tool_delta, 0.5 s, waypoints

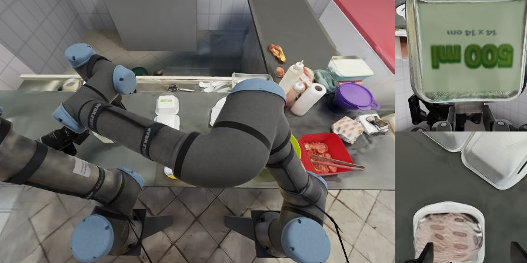R -332 600 397, 0 100 0, 63 0 -77, 87. L -455 573 348, 77 1 63, -63 0 77, 35. Camera 762, 0 89 46, 100 0 0

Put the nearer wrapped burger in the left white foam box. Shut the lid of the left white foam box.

R644621412500500486501 L527500595501569500499
